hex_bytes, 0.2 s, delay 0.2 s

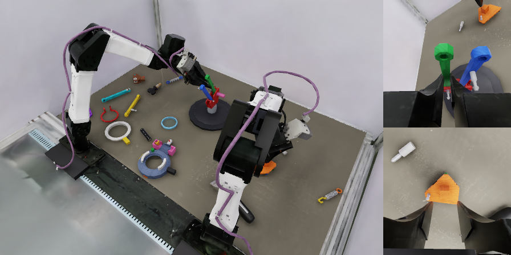R 250 685 518, 44 90 -4, -2 -4 -100, 45. L 65 597 789, 85 19 -49, -52 51 -69, 11. Camera 776, 0 73 68, 100 1 0

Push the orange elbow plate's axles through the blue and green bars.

7E68068537F67FB7FD7AF800800800800800800FFF
